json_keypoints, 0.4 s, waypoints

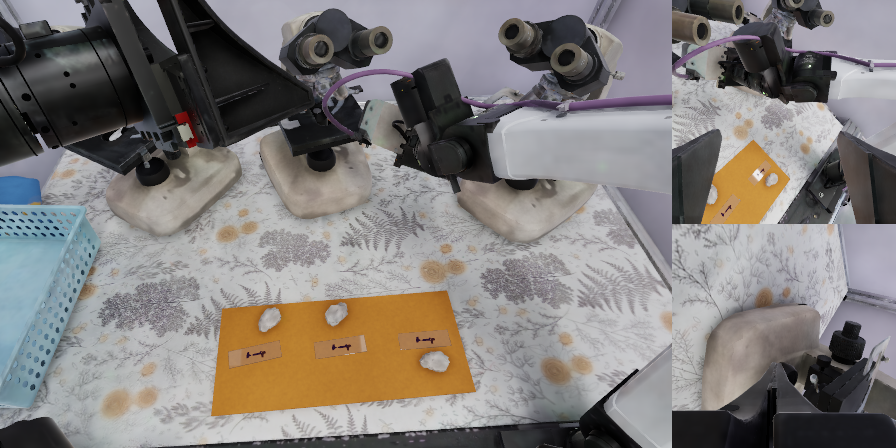R 420 -203 144, 78 -17 -61, 53 -35 77, 0. L 217 42 398, 59 -80 -10, -67 -56 49, 87. Camera -47 -2 571, 61 -2 -79, -5 -100 -1
{"right": {"points": [326.9, -182.2, 216.2, 414.9, -199.0, 135.8, 425.5, -206.0, 151.3]}, "left": {"points": [145.9, 137.6, 409.7, 180.7, 11.7, 423.9, 252.8, 71.5, 371.5]}}

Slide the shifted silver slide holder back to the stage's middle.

{"right": {"points": [383.4, -186.6, 218.3, 483.5, -221.8, 161.3, 489.1, -229.1, 179.1]}, "left": {"points": [145.9, 137.7, 409.9, 180.7, 11.7, 424.2, 252.9, 71.5, 371.8]}}
